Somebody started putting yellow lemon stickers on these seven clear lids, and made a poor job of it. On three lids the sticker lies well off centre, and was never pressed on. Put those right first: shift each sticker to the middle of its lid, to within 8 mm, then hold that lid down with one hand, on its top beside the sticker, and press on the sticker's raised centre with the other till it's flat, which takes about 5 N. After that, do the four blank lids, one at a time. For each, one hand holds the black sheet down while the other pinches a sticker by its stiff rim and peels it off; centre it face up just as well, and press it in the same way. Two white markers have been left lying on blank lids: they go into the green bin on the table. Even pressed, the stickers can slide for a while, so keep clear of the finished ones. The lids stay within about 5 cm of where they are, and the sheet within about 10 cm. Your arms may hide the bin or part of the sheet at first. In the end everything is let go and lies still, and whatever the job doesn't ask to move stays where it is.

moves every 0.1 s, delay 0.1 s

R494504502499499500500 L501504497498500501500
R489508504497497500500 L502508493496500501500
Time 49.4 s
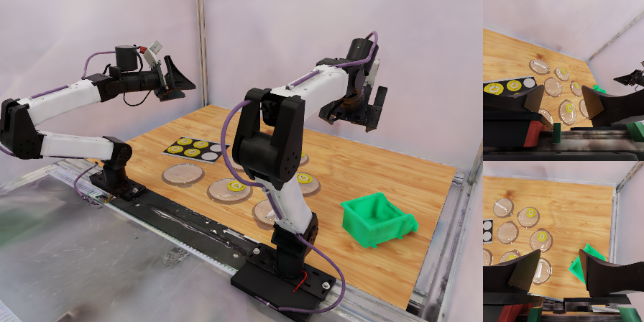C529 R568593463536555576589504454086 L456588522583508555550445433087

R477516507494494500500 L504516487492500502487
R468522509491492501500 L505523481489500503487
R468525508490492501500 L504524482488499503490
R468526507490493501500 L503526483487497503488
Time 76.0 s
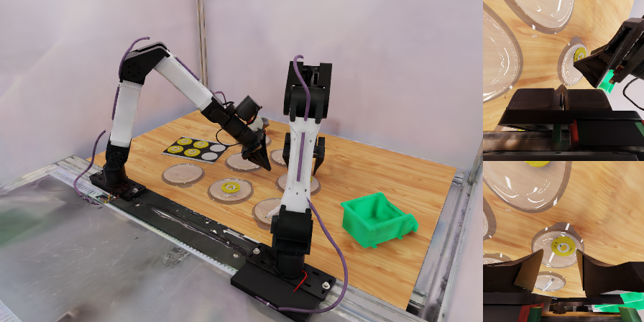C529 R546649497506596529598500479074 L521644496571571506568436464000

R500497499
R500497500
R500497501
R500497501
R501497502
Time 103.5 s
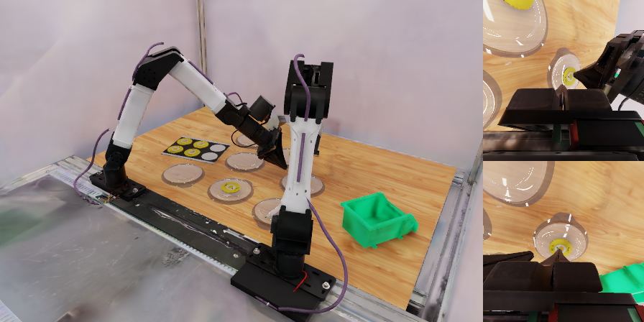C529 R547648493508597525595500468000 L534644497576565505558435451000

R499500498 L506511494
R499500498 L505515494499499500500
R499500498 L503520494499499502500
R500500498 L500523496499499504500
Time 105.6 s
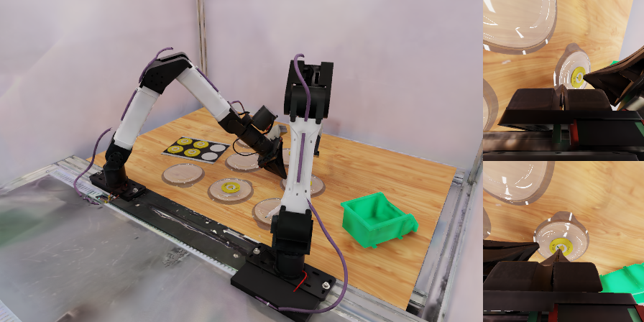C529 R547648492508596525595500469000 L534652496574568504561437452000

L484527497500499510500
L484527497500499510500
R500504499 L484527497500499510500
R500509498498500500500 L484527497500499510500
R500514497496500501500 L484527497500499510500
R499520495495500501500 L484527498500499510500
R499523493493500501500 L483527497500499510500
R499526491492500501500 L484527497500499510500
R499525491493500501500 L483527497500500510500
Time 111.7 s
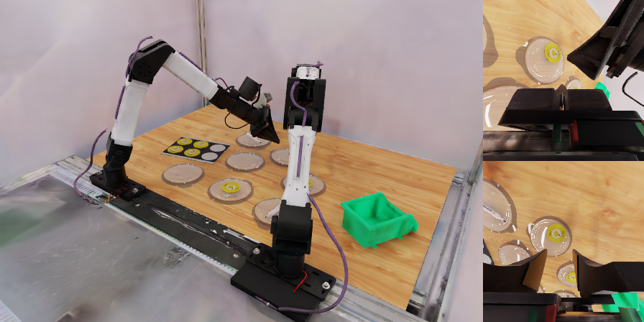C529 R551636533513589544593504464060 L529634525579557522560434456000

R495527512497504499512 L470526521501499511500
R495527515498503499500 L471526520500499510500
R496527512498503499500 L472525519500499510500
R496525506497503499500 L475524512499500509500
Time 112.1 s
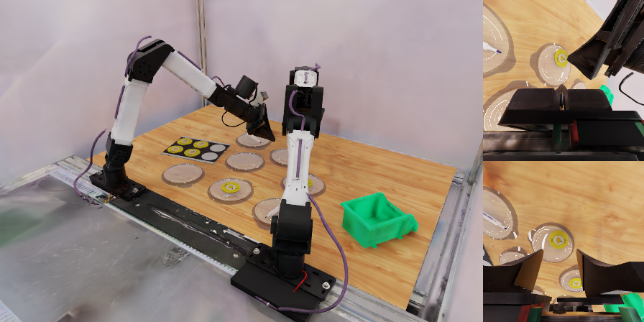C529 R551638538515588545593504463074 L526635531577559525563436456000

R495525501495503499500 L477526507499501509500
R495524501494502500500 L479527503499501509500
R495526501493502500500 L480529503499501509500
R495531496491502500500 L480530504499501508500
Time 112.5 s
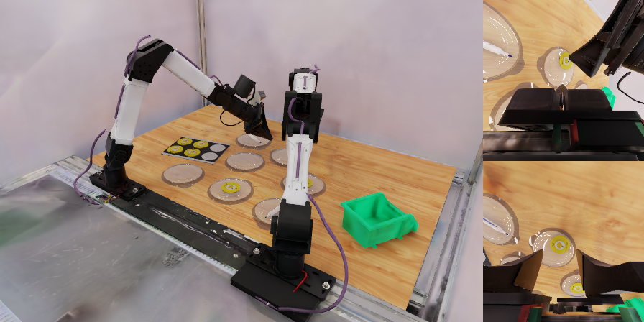C529 R551640541515587547592504462074 L524635534576559526564437456000

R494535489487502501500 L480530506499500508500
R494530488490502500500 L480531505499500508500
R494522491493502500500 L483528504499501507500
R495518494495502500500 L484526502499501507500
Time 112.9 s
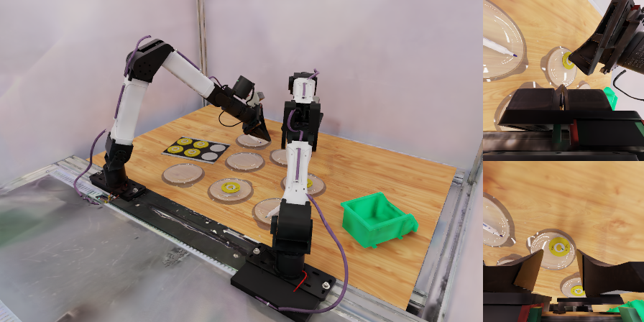C529 R551644540515589543592503462074 L523637535575560526565438456000

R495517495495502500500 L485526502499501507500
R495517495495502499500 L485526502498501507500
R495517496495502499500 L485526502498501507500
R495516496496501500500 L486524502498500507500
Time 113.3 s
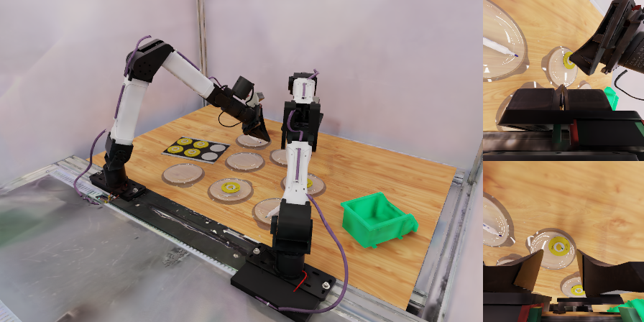C529 R551644540515589543592503461074 L522638535575561526565438456000

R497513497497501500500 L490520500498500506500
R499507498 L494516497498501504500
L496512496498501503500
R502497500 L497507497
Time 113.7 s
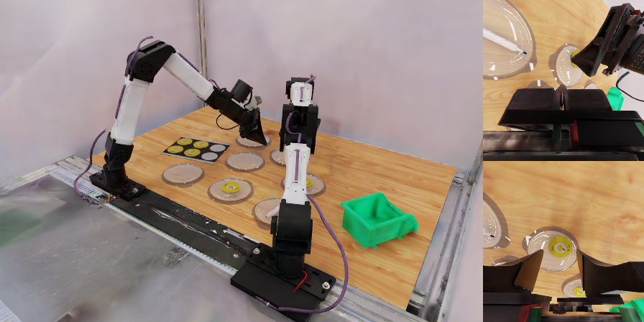C529 R549649539515591539592501460074 L520642536573564525567441456000

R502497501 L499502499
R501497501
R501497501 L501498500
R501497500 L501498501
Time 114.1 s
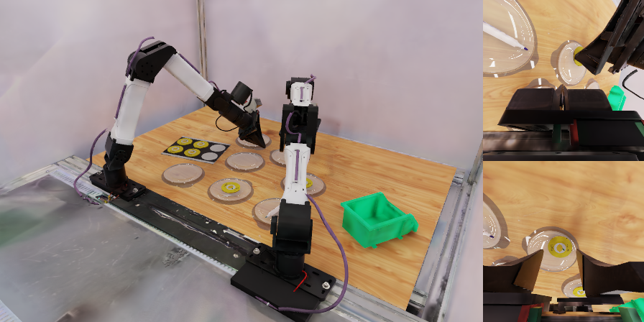C529 R549649539516591539592501460074 L519644535572565524568441456000

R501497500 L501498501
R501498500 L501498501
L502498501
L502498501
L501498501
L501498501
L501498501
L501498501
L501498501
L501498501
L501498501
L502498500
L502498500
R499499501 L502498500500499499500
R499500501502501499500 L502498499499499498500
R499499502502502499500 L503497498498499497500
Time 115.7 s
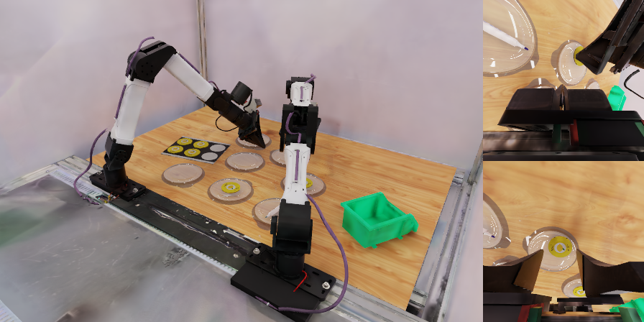C529 R549648539516591539592501460074 L519644535572565524568441457000

R500500502503502498500 L503497498497498497500
R499507500502503498500 L503497497497498496500
R498515495499503499500 L503498496496498496500
R497516493497503499500 L502498496497499496500
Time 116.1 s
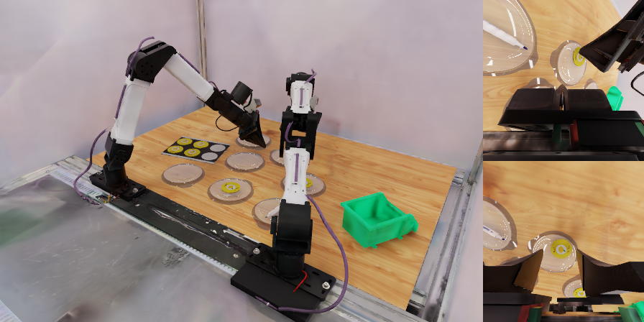C529 R550645541518588545591502459074 L519643535572565524568439459000

R497510497497502500500 L501499496497499496500
R497507499 L500501496498500498500
R497507500 L499502496
R498507500 L497504496
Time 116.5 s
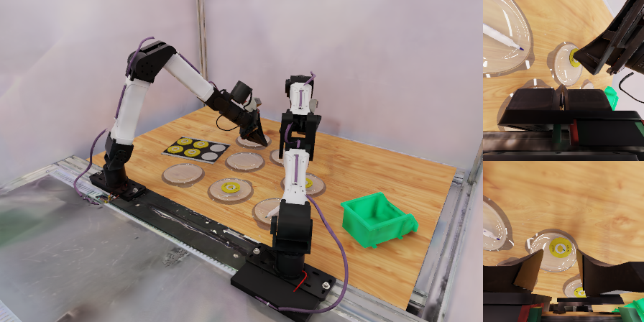C529 R550646540519589542591501458074 L520642535574563524566437460000

R500506500 L497504497
R501506499 L497504497
R501504500 L498502498
R502498502
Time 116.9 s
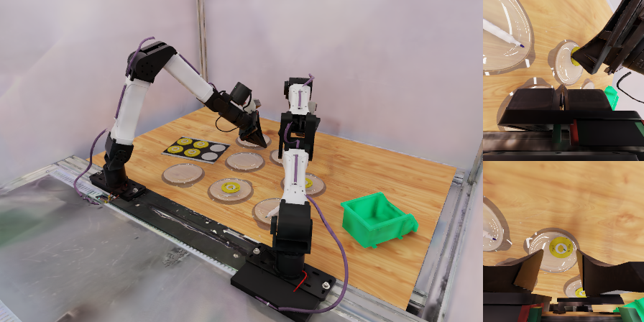C529 R549649540519590540591500458074 L520643534574563523567436461000

R502497503 L501498500
R501497503 L501498500
R501497502
R501497501
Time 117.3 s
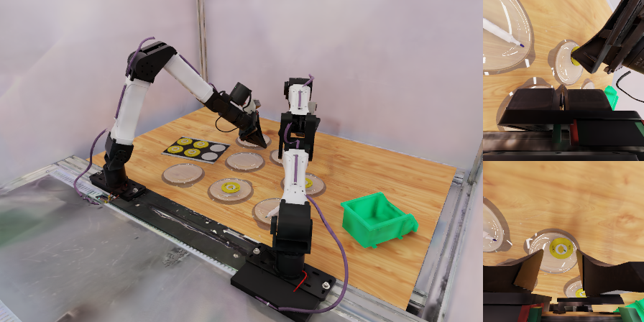C529 R549649540519589541591500457074 L520643534574563523566436461000

R501498500
R501498500
R501498500
R500498500
R500498500
R500498500
R500498500
R500498500
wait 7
R500498502
R500497504501500499500
R501494506503500499500
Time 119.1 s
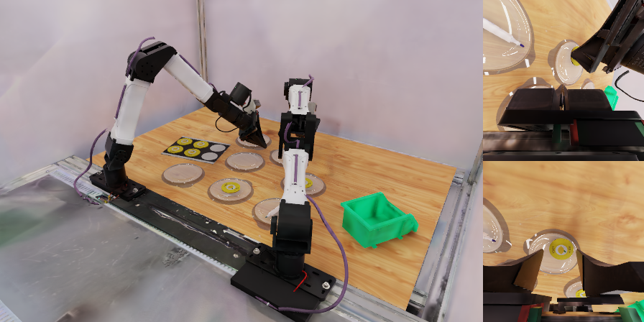C529 R549651540518590539591500457074 L520643534574563523566436461000

R502484512507501498500
R502481512508501498500
R502484509507501498500
R501485504507501498500
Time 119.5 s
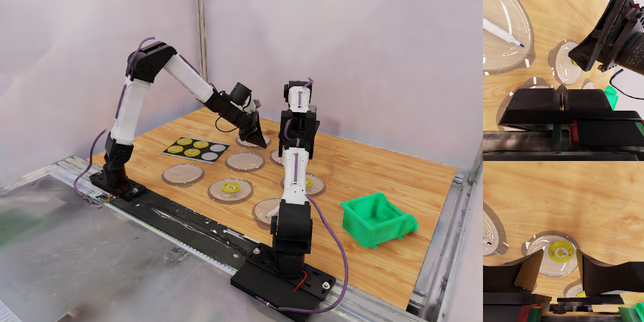C529 R549651541519590540590500457074 L520643534574563523566436461000

R500491500505501498500
R498509491
R497519486497501500500
R497519487
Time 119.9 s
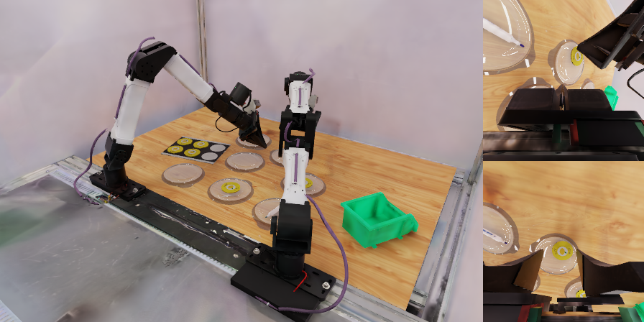C529 R550644543521586547590501457074 L520643534574563523566436461000

R497518490
R497517491
R497516492
R497510493
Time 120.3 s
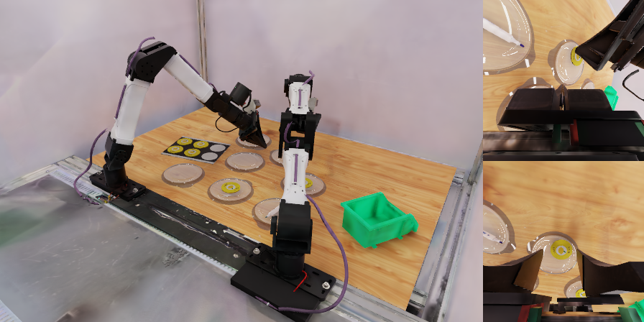C529 R550646542521588543590500456074 L520643534574563523566436461000

R498503495504500500500
R499497497505500499500
R500495498506500499500
R501496498506500499500
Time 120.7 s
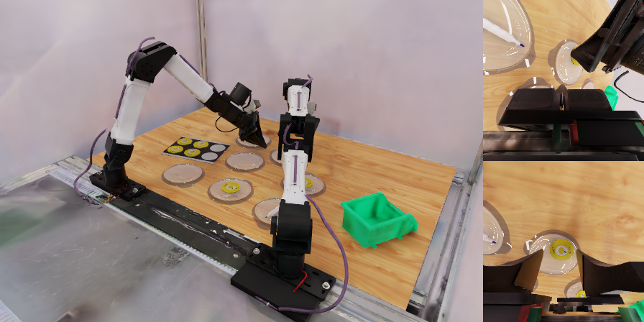C529 R549649541521589541590499456074 L520643534574563523566436461000

R501496498506500499500
R501496498506500499500
R501496498506500499500
R501496498506500499500
R501496498506500499500
R501496498506500499500
R501496498506500499500
R501496498506500499500
R501496498506500499500
R501496498506500499500
R501496498506500499500
R501496498506500499500
R501496498506500499500
R500496498506500499500
R500496498506500499500
R501496498506500499500
R501497498506500499500
R500497498506500499500
R501495503502500500500
R501494505
R501493507503500499500
R501494508503500499500
R501501505501500499500
R500512502498500499500
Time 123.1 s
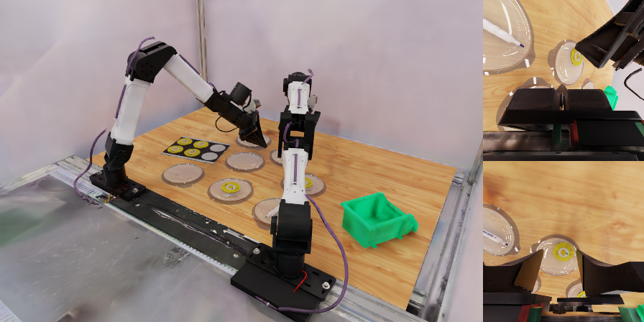C529 R550643545522584549590502456074 L520643534574563523566436461000

R500520499496500499500
R499523498496500499500
R499522497497500499500
R498522496498499498500
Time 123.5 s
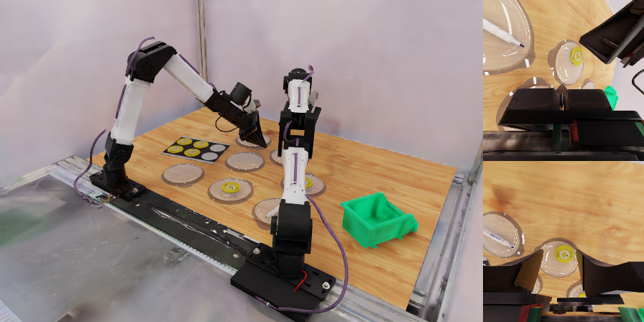C529 R550641547523582552590502456074 L520643534574563523566436461000

R497521494500499498500
R497521491502499497500
R496521488503499497500
R495522485505499497500
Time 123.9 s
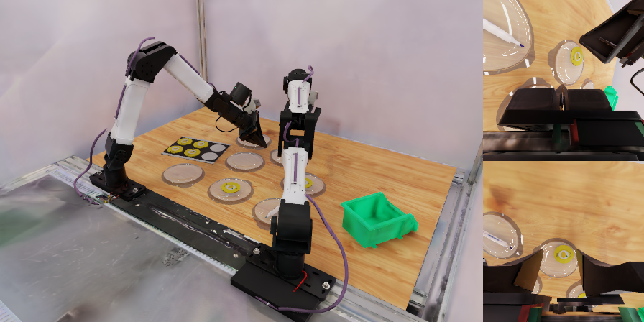C529 R551641546524582551589501455074 L520643534574563523566436461000

R495520481506499497500
R495514479508499497500
R497505477510500496500
R498499477512500496500
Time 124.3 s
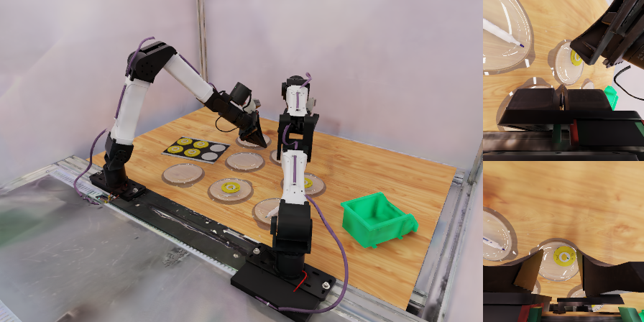C529 R549647546524585548590500456074 L520643534574563523566436461000

R499497477512500496500
R499497477512500496500
R499498477512500497500
R499498478512500497500
R499498478512500497500
R499498478512500497500
R499498478512500497500
R498498478512500497500
R498498478512500497500
R498498478512500497500
R498498478512500497500
R498498478512500497500
R498498478512500497500
R498498478512500497500
R498498479512500497500
R497498479512500497500
R498498478512500497500
R498498478512500497500
R498498478512500497500
R498499478512500497500
R498499478512500497500
R498499478512500497500
R498499478512500497500
R498499478512500497500
R498499478512500497500
R498499478512500497500
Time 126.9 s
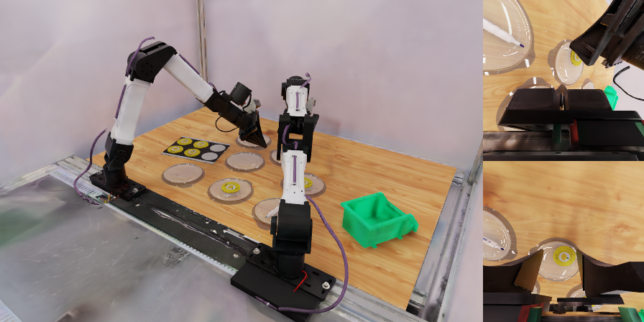C529 R549647546524585548590499456074 L520643534574563523566436461000

R498500478512500497500
R498501478512500497500
R498502478512500497500
R498502478512500497500
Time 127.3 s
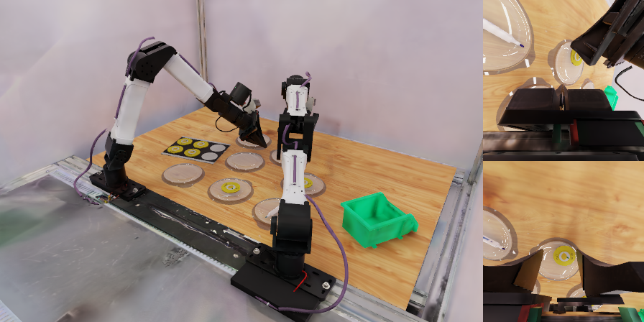C529 R550647546524584548590499456074 L520643534574563523566436461000

R498502478512500497500
R500500503500500500500
R500502505
R501504506
R500519502495500501500
R499547493486500502500
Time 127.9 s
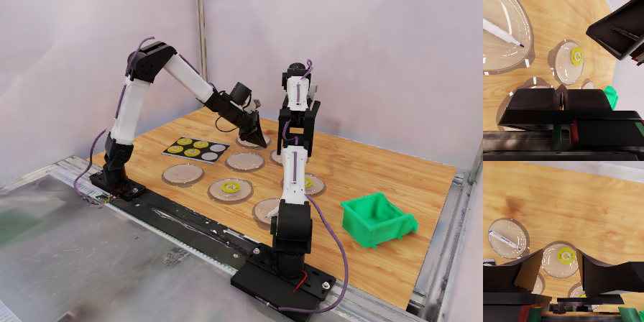C529 R550632550525576559590504457074 L520643534574563523566436461000

R498573486479500503500
R497586483475500503500
R497586482475500503500
R496584482475500503500
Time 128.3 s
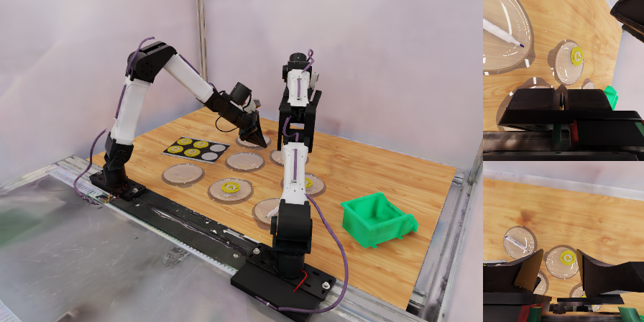C529 R551626552526572564590506457074 L520643534574563523566436461000

R497584482475500503500
R497581482476500503500
R498574482478500503500
R497567481479500503500
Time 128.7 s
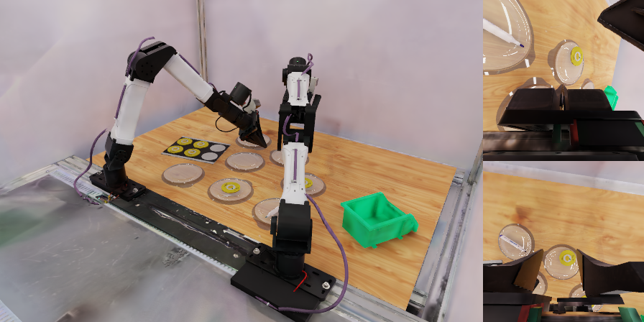C529 R550631552526575561590505457074 L520643534574563523566436461000

R497561477479500503500
R497554474479500503500
R496549472480500502500
R495548471480500503500
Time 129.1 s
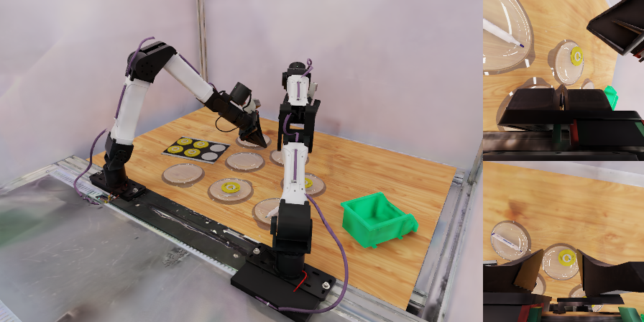C529 R550635551525577558590503457074 L520643534574563523566436461000

R495548469481500503500
R496547468483500504500
R495544467485500505500
R494529470490500505500
